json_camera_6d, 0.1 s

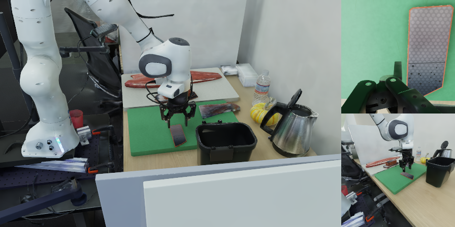R 27 45 1095, 0 82 57, 99 -9 14, 66. Camera 741, 0 -82 -57
{"arm": {"position": [0.027, 0.045, 1.095], "rotation": [-0.171, -0.563, 0.809, 0.985, -0.094, 0.142], "gripper": 0.066}}

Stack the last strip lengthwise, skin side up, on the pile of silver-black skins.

{"arm": {"position": [0.028, 0.062, 1.105], "rotation": [-0.170, -0.563, 0.809, 0.985, -0.095, 0.141], "gripper": 0.066}}
